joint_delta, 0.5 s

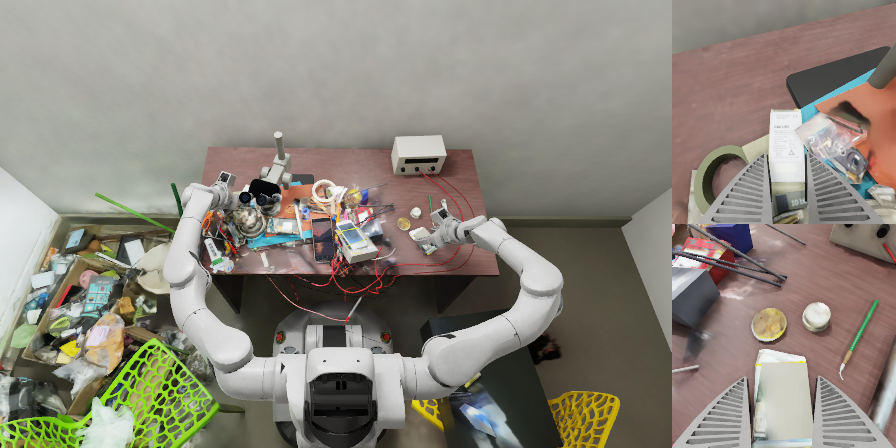R joints 40 -68 -143 -90 81 -26 17, 580 -353 34, 39 27 -88, 57 -82 0, 75. L joints 4 46 68 -49 -51 45 -29, 737 377 46, 51 -20 -84, -35 -94 0, 41. Camera -105 27 1388, 48 -2 -88, 0 -100 2

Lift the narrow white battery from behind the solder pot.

R500500500500500500500501 L485494509533518490469489
